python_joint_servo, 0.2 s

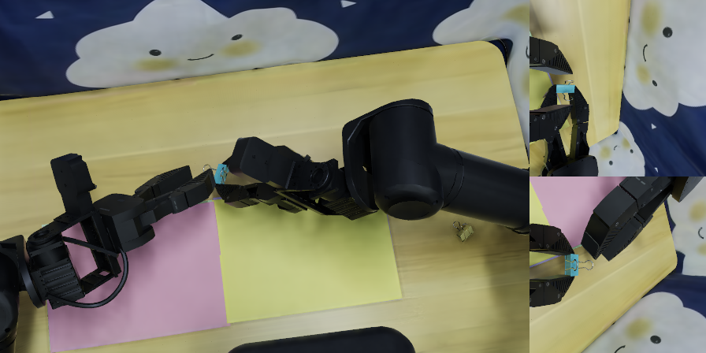R joints -44 -37 53 -127 -77 69 -20, 366 54 100, 27 58 -77, 91 -42 0, 30. L joints 11 35 13 -133 103 67 26, 363 101 143, 46 -70 -56, -34 -71 62, 46. Camera 156 25 1018, 22 -3 -98, -13 -99 0
right.servo_j([-0.761, -0.650, 0.931, -2.225, -1.337, 1.206, -0.350])
right.gripper.move(0.030)
left.servo_j([0.194, 0.610, 0.229, -2.327, 1.803, 1.165, 0.454])
left.gripper.move(0.046)

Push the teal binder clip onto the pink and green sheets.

right.servo_j([-0.763, -0.643, 0.931, -2.221, -1.340, 1.209, -0.357])
right.gripper.move(0.019)
left.gripper.move(0.047)
